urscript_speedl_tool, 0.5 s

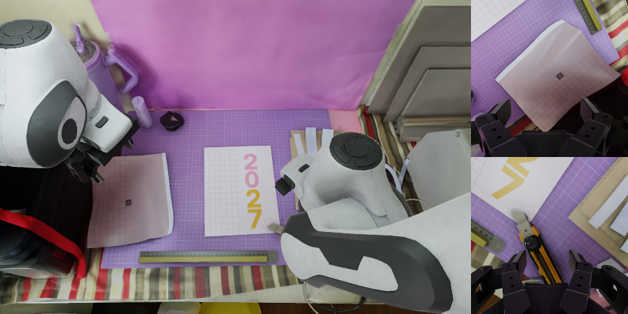R 164 690 199, 0 100 -2, 78 2 63, 54. L -252 581 301, 0 100 0, -52 0 -86, 85. Camera 757, 1 88 47, 100 -1 0

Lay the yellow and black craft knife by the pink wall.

speedl(in_tool([-0.024, -0.030, 0.037, 0.00, -0.01, -0.53]), a=5) # right
rq_move(94) # right
speedl(in_tool([0.000, 0.000, 0.000, 0.00, 0.00, 0.00]), a=5) # left
rq_move(0) # left
